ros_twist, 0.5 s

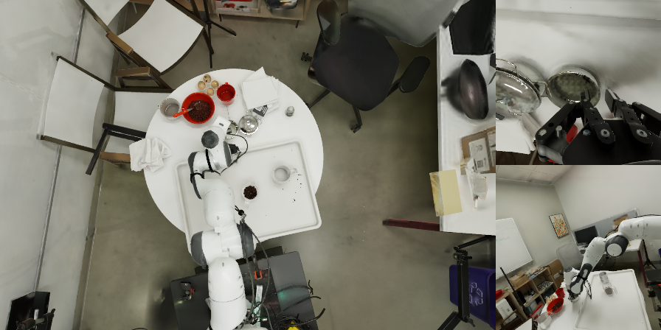R 823 -96 30, 31 -11 -94, -1 99 -12, 33. Camera 419 -137 1506, 14 -4 -99, -23 -97 0

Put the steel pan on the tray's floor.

twist: {linear: {x: 0.001, y: 0.000, z: -0.001}, angular: {x: 0.00, y: 0.00, z: 0.00}}
gripper: {position: 0.000}
